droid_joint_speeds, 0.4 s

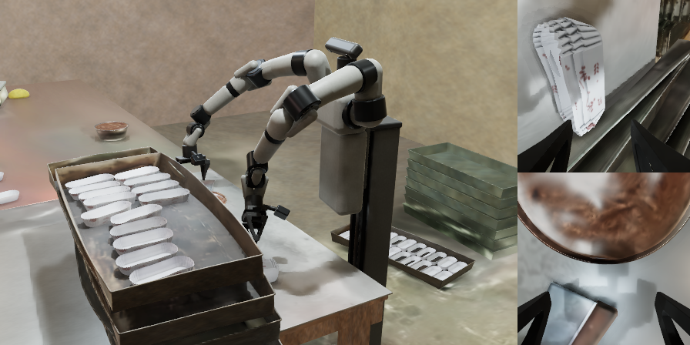R joints -64 58 -90 -52 9 -26 -50, 390 -442 111, -2 14 -99, 99 11 0, 86. L joints -83 14 -114 -95 -34 -9 -83, 336 136 116, 20 68 -71, 6 71 70, 47. Camera 858 1644 914, -31 -89 -34, -94 33 0

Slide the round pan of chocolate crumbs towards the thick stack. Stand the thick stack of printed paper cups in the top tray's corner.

[0.00, 0.00, 0.00, 0.00, 0.00, 0.00, 0.00, 0.03, 0.08, -0.06, -0.06, 0.09, -0.04, 0.04, 0.03, 0.47]
